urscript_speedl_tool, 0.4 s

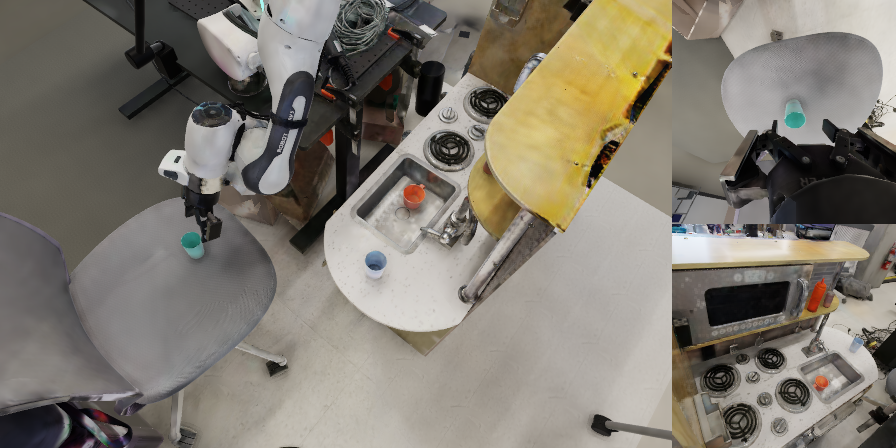R -325 917 459, -29 93 -21, 57 0 -82, 79. Camera 934, 0 89 45, 100 0 0

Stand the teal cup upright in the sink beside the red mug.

speedl(in_tool([-0.009, -0.007, 0.006, 0.00, -0.02, 0.00]), a=5)
rq_move(24)
